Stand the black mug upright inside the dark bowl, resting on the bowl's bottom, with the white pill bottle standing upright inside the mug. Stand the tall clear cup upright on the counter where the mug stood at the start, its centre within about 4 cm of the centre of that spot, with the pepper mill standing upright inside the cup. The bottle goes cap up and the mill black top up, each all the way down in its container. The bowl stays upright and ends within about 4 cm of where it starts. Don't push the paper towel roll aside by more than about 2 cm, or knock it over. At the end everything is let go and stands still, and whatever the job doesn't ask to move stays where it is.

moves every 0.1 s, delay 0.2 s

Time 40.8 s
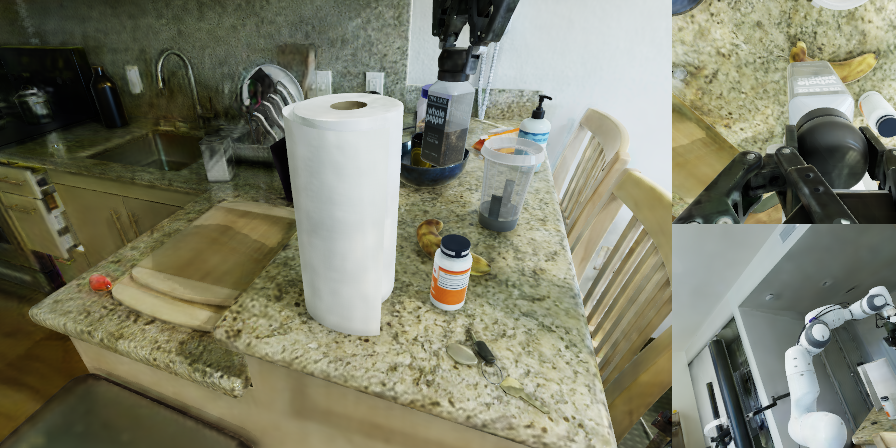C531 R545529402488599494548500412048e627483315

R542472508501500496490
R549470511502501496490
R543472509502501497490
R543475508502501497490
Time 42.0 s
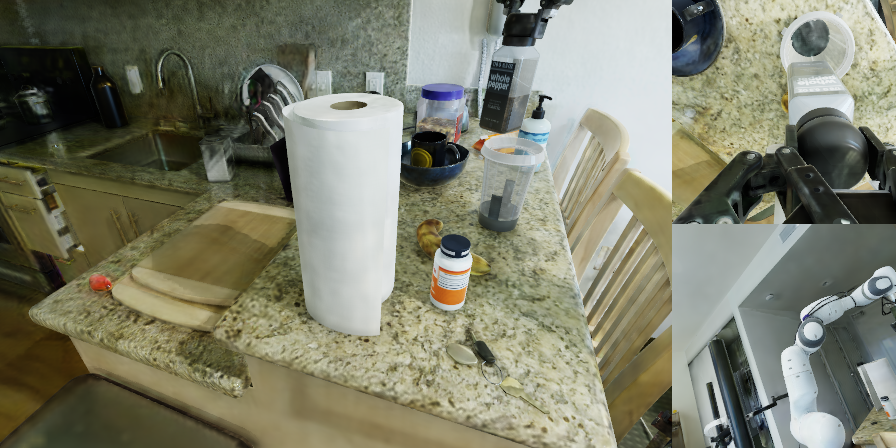C531 R570520411488599494548501412048e634481314

R520497498501501497490
R519496499502501497490
R518496500502501498490
R516494500503501498490
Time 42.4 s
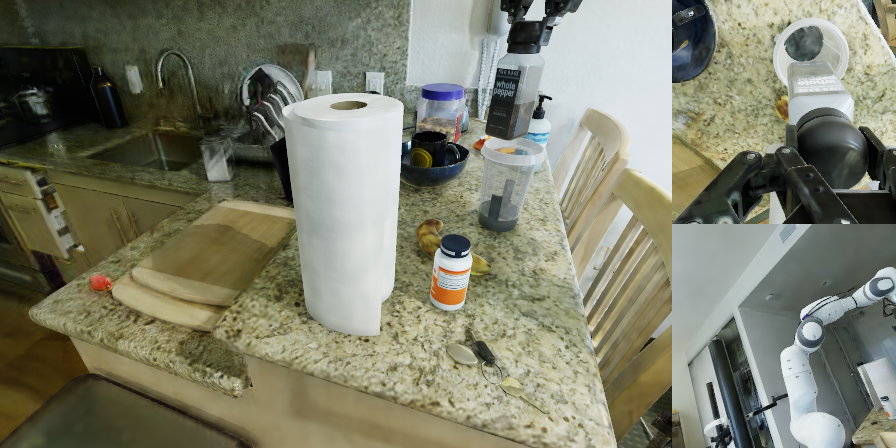C531 R572523410489599492548499412048e635481314

R515491500503501498490
R514489499503501498490
R513488499502501498490
R513488499502501498490
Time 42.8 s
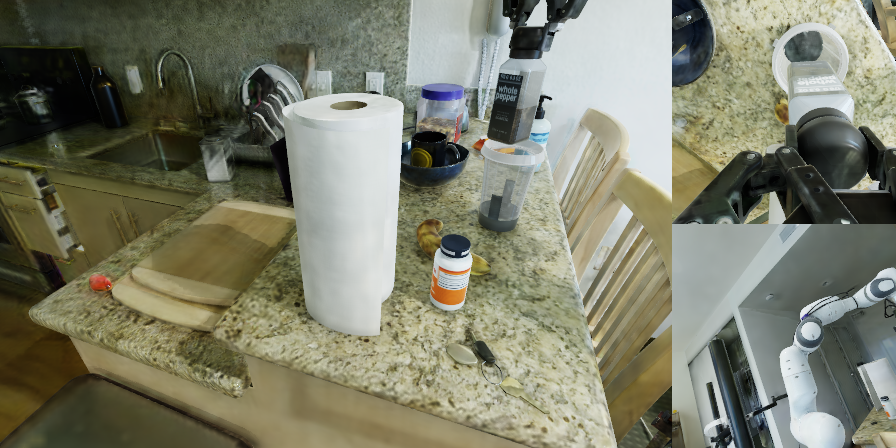C531 R573525411489599493548499412048e636480313

R512489500502501498490
R511490499
R507492498
R503496497
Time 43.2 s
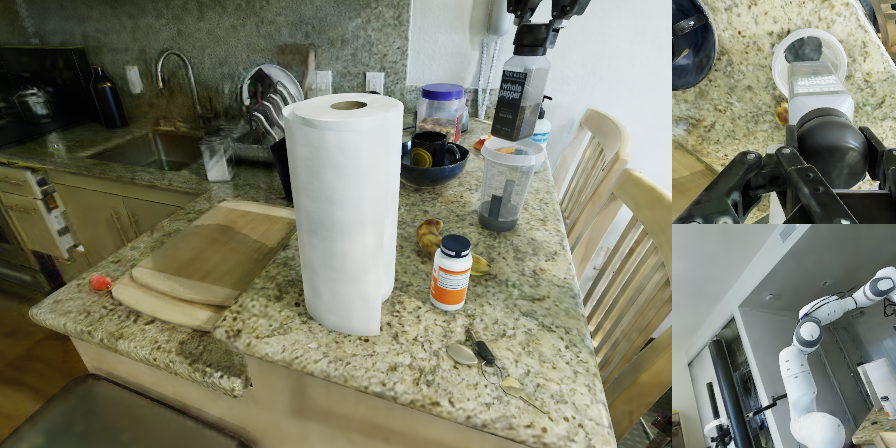C531 R575523411490599494548500412048e637480312

R501499497
R499501498
R498502499
R498501500
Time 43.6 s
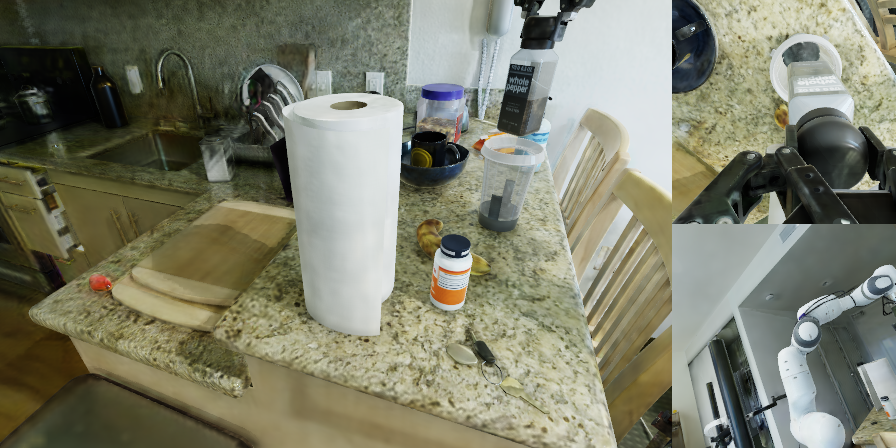C531 R577521410490599495548500412048e638479311

R499501501
R499501502
R499501502
R499501502
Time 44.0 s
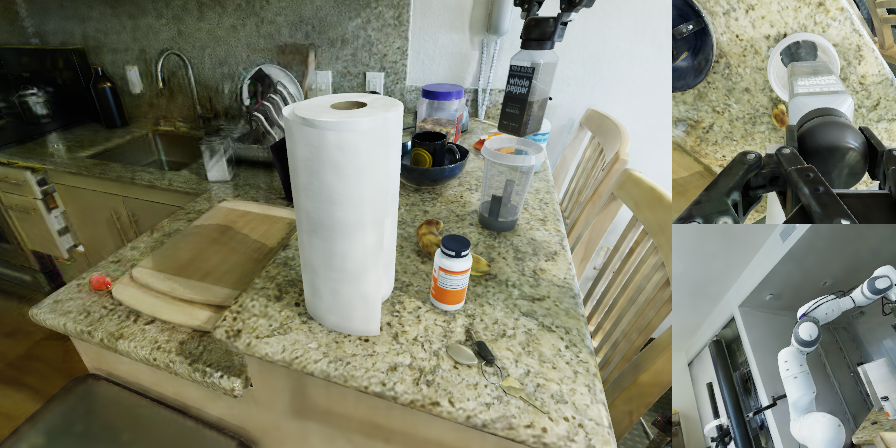C531 R576522410491599495548500412048e638479311

R499501502
hold
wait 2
R499498501
R499498501
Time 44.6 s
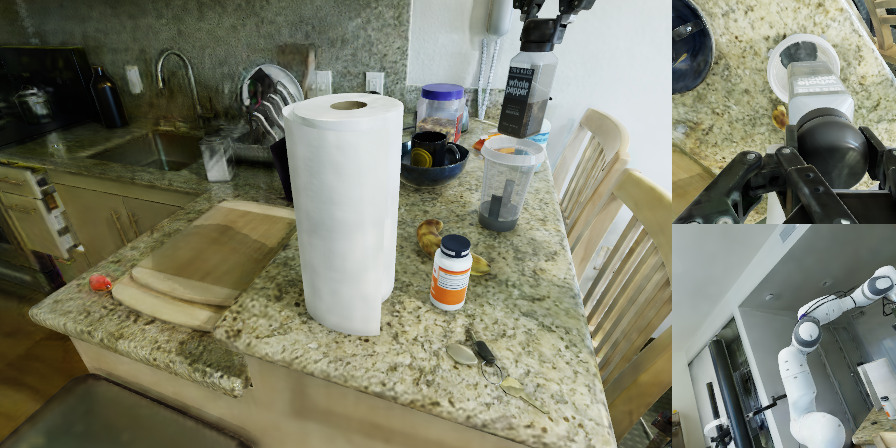C531 R576522410491599494548499412048e637480312

R499504504
R499510507
R499525507
R498538506
R499543503
R500548500
R501549497
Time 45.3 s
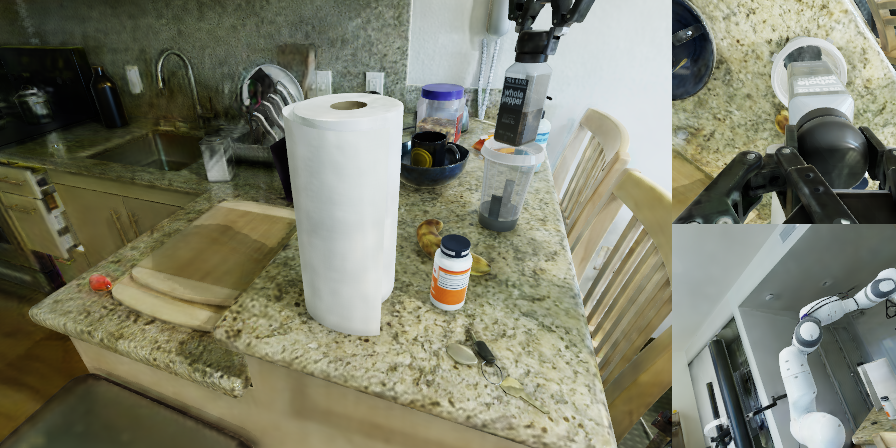C531 R576528412491599494547499412048e637480312

R501548495
R502547494502497501490
R502545493502497501490
R503537492502497501490
